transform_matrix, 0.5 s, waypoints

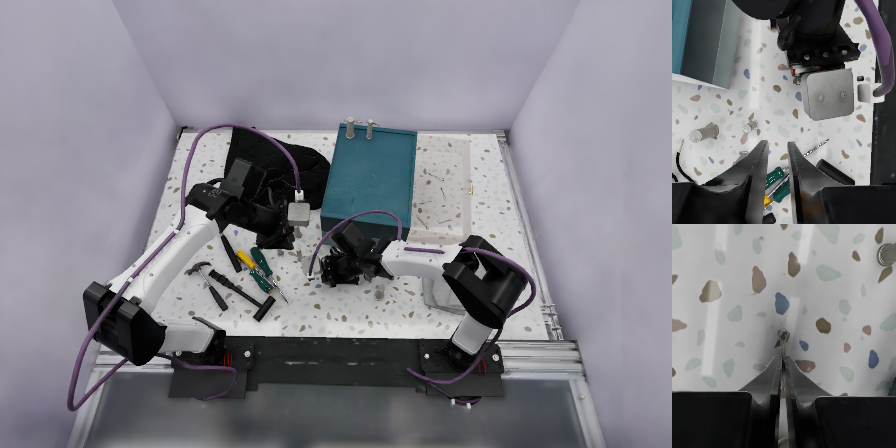R 190 10 30, -1 61 -79, 97 18 13, 3. L 217 106 202, 3 -71 -70, -100 -4 0, 14. Camera -184 -15 979, 50 2 -87, 2 -100 -1
right matrix: -0.223 0.975 -0.006 0.190 0.768 0.179 0.615 0.010 0.601 0.132 -0.789 0.030; gripper: 0.003
left matrix: 0.030 -0.999 0.031 0.217 -0.699 -0.043 -0.714 0.106 0.714 -0.001 -0.700 0.202; gripper: 0.014

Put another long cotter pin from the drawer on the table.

right matrix: -0.220 0.975 -0.009 0.187 0.780 0.182 0.599 0.005 0.586 0.125 -0.801 0.018; gripper: 0.018
left matrix: 0.029 -0.999 0.031 0.217 -0.699 -0.043 -0.714 0.106 0.714 -0.001 -0.700 0.202; gripper: 0.013
